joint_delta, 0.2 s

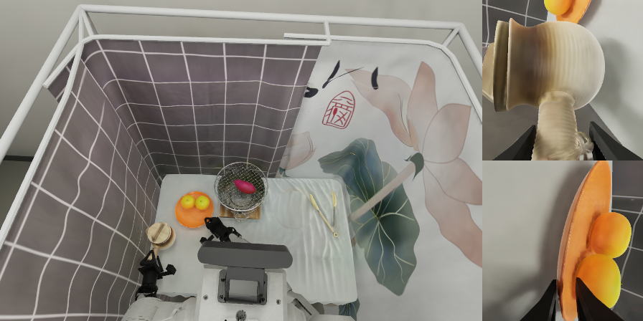R joints 0 -9 44 84 86 8 17, 455 180 26, 55 68 -49, 31 38 87, 17. L joints -52 0 20 -117 -66 -10 1, 257 389 106, 91 14 -38, -35 -24 -91, 47. Camera 46 9 1389, 49 1 -87, 5 -100 2

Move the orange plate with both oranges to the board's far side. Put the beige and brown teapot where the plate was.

R522476496553495503528501 L500500500500500500500474
